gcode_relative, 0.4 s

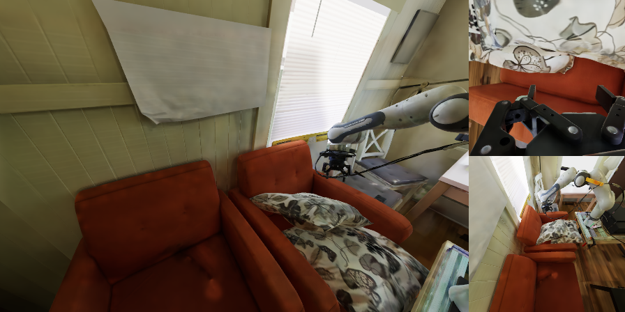R 537 -240 -28, -39 26 -88, 92 13 -37, 87. Camera 256 663 548, 73 -45 -52, -50 -86 3

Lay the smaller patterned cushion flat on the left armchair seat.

G91 G1 X0.1 Y-0.4 Z-0.4 A0.1 B-0.2 C0.0 S87.7
